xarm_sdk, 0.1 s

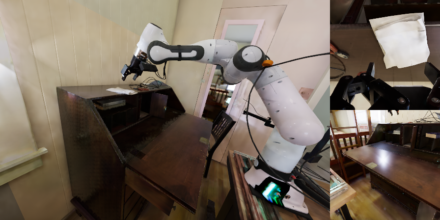R 861 -8 325, 50 -8 -86, 11 99 -3, 88. Camera 356 589 419, 32 -89 -33, -91 -39 16
arm.set_servo_cartesian([861.0, -7.6, 325.0, -177.7, 30.7, 174.9])
arm.set_gripper_position(850)

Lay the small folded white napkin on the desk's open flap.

arm.set_servo_cartesian([890.0, -13.5, 297.4, -179.9, 32.1, 181.5])
